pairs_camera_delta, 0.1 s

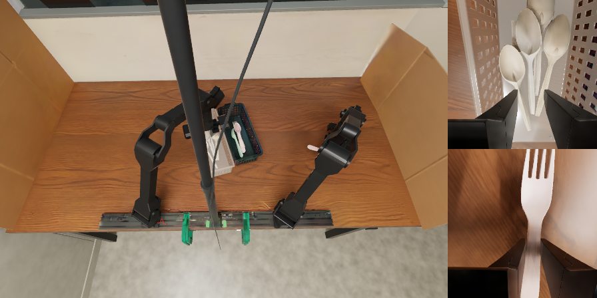R 451 8 988, 1 48 88, -37 82 -44, 12. L -70 -57 968, 2 47 88, 96 -25 11, 25. Camera 915, -1 -48 -88

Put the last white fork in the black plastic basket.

R: position x=-3 y=-7 z=-12 rotation rx=+0.1 ry=-0.2 rz=-1.1 grip=-12 | L: position x=-3 y=-7 z=-11 rotation rx=+0.0 ry=+0.1 rz=+0.2 grip=+1
